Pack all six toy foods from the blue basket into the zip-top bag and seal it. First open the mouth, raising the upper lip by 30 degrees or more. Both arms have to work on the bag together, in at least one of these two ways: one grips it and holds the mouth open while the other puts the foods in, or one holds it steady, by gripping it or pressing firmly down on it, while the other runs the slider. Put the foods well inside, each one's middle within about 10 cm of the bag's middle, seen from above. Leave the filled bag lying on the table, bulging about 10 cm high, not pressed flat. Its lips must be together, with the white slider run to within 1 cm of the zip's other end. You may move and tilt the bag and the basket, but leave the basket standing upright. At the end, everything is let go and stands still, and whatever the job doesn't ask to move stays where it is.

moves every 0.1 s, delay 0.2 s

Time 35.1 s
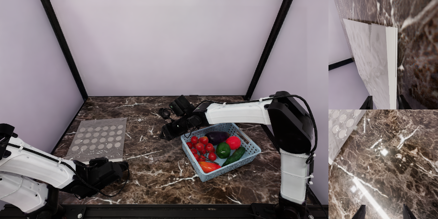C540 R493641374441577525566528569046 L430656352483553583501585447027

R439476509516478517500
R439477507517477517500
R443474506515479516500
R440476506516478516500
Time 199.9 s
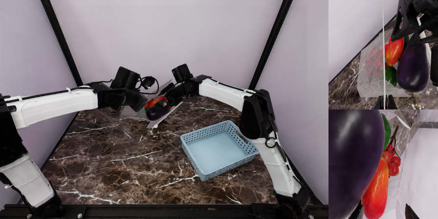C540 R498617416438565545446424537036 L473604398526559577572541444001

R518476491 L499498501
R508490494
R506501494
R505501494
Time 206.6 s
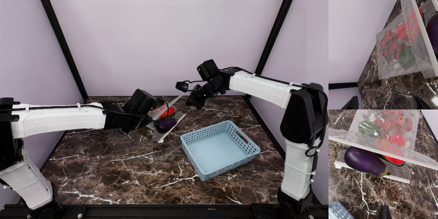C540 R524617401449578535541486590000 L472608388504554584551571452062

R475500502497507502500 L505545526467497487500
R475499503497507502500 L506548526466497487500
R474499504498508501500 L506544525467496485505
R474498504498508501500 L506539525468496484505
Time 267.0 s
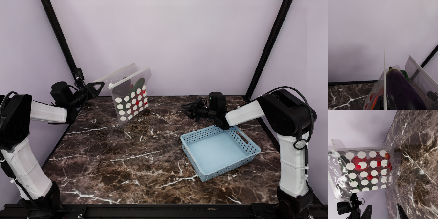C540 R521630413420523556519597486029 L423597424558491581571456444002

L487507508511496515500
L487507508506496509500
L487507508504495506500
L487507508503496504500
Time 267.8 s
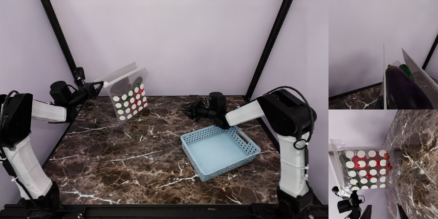C540 R521630413420523556519597486029 L423597424560490579575472440002

L487507509502495502500
L491507505505495507500
L495506502509495513500
L497506500513495518500
L500506497515495520500
L502505496516495522500
L504506496517495522500
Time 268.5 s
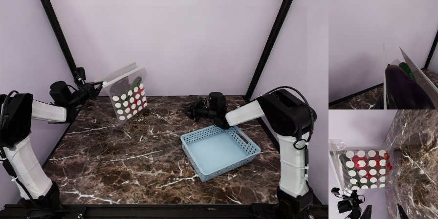C540 R521630413420523556519597486029 L424597423561490579578489438002

L503507497517495523500
L502508498517495523500
L502509498517495523500
L503509498517496523500
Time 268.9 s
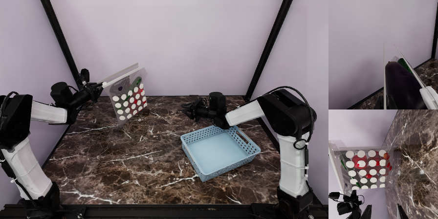C540 R521630413420523556519597486029 L427597421563490577578512438002

L500508499512496517500
L500508500512496516500
L500509499512496516500
L500509500510496514500
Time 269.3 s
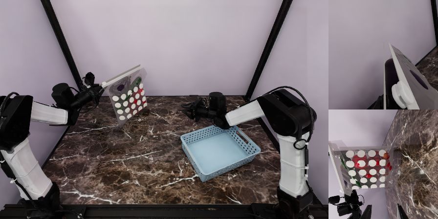C540 R521630413420523556519597486029 L429598419565491576573535442002

L500509500511496516500
L500510500512495517500
L499510501510495515500
L497509503507495511500
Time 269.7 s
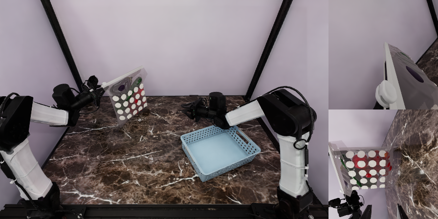C540 R521630413420523556519597486029 L430598418566492575568548445002

L494509506505495507500
L491509508503494505500
L490509508502493504500
L489509509502493504500
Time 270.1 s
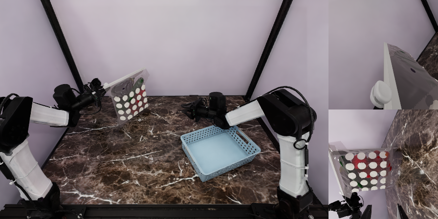C540 R521630413420523556519597486029 L433598416568492573564555446001

L489509509502493504500
L489509509502493504500
L489509509502493504500
L489509509502492504500
L489509509502492503500
L496508502504492506500
L504506495506492509500
L511504489508492511500
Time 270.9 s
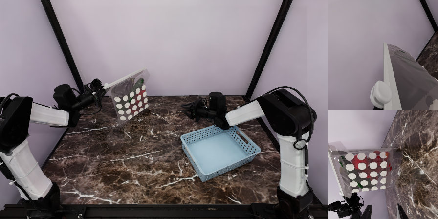C540 R521630413420523556519597486029 L433598416569492572563556446001

L513504488507491511500
L511505490508490512500
L509506493509488513500
L507508496510487515500
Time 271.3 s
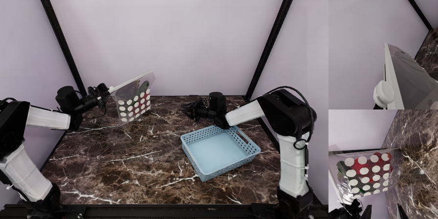C540 R521630413420523556519597486029 L443597407573493568554567450002

L507509497511487516500
L507511498513487517500
L506513500514486518500
L503515504515483518500
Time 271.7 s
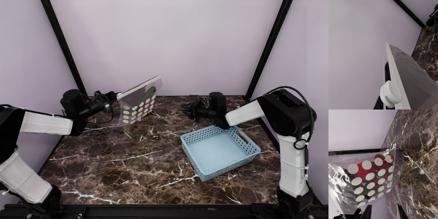C540 R521630413420523556519597486029 L453599399576495564542579456001

L499515509516481518500
L496514513518479518500
L493508518522478518500
L494497522527478517500
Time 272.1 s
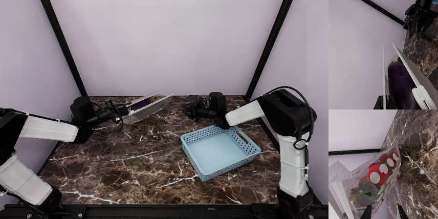C540 R521630413420523556519597486029 L464610390581506559524588458001

L496498523528479516500
L496498527529480517500
L494495530530480517500
L493488533533481517500
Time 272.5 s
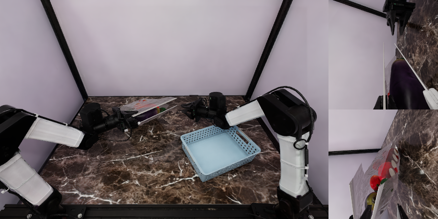C540 R521630413420523556519597486029 L470619387580513559507595471001

L494479534537483516500
L498475533539484515500
L502474532540486513500
L499468531534486507500
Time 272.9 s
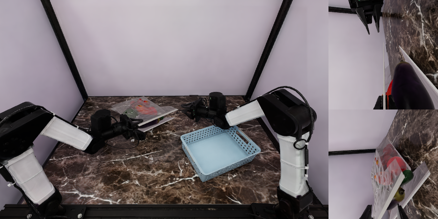C540 R521630413420523556519597486029 L474630388575521562483598487001

L499469529531487505500
L499470526527488504500
L500472525526488504500
L498469525523489501500
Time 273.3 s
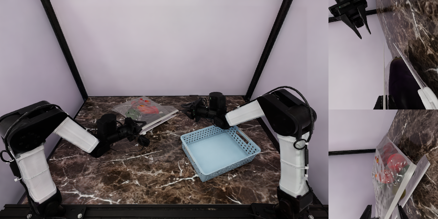C540 R521630413420523556519597486029 L476634388573521565472596501001

L498470524522489499500
L498471523520490498500
L499472522519490498500
L499472521518490498500
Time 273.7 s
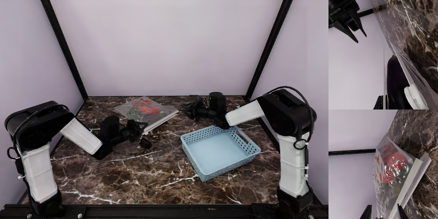C540 R521630413420523556519597486029 L478636388571520567465593509001

L499473521518491498500
L499474520518491498500
L499475520517491498500
L498473520515491497500
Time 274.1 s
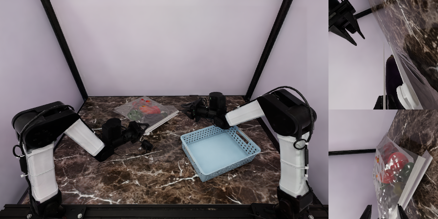C540 R521630413420523556519597486029 L479637388570519568462591514001

L497471520514491496500
L496471520513492495500
L496471520512492494500
L496470520512492494500
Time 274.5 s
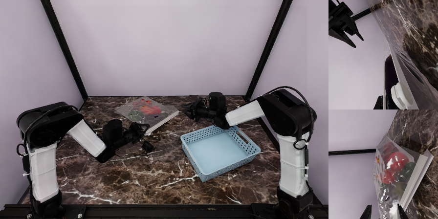C540 R521630413420523556519597486029 L480638388570519569459590516001

L496470520512492494500
L495470519512492494500
L494471517511492494500
L493471514510493494500
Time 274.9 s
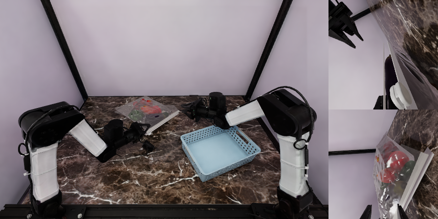C540 R521630413420523556519597486029 L481638389570519569459590517002

L493471512510494493500
L495473509509495493500
L497475506508497494500
L499479503507499495500
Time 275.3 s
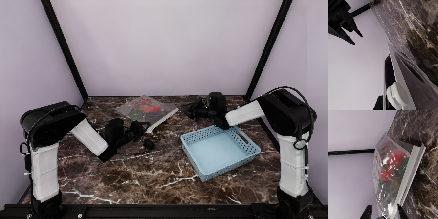C540 R521630413420523556519597486029 L480636391567516573459589518002

L500483502506500496500
L502486500504501497500
L502489499503502497500
L502492499502502498500
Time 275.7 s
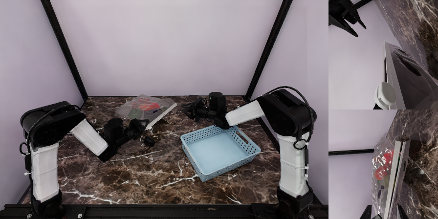C540 R521630413420523556519597486029 L479633393565511576461590521002

L502494499
L502495499
L502495499
L502496499
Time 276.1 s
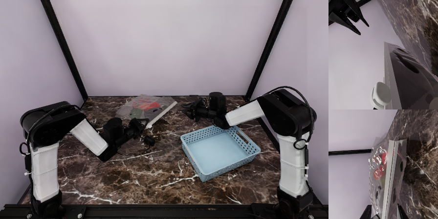C540 R521630413420523556519597486029 L479632393565510575462590522001

L501496500
L500496500
L500497500
L500497501
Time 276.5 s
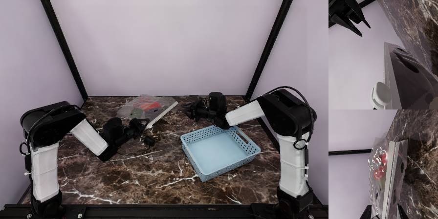C540 R521630413420523556519597486029 L480632392566509574462590522001

L499497501
L502503498501499500500
L505509495502499501500
L508515493
L508523492501499503500
L509531491499499504500
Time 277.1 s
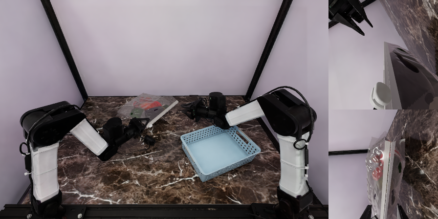C540 R521630413420523556519597486029 L480631392567505574465590525001

L507532491498499504500
L505529493499498504500
L504530493498498503500
L503528494497499504514
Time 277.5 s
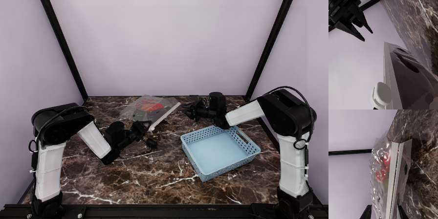C540 R521630413420523556519597486029 L483635391567504574465590526001

L502526495497499504511
L501522496497499504509
L500525497495498505500
L500528496494499506500
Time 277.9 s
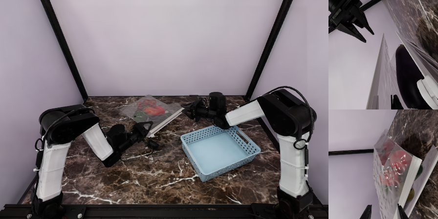C540 R521630413420523556519597486029 L484634390567502574466590529013

L500528496494499506500
L499527496494499506500
L499524497494499505500
L493517493495499505500
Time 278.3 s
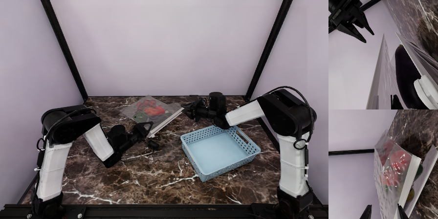C540 R521630413420523556519597486029 L484638389567504574464589528012

L488512488495499505500
L483510482494500505500
L481505479495500504500
L481495477497501502500
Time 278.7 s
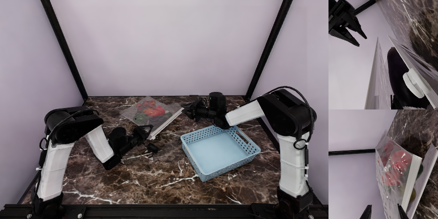C540 R521630413420523556519597486029 L482642387566509575460589524012

L480491476497501502500
L482486480491499498504
L484482486484496494500
L486480490478494491508
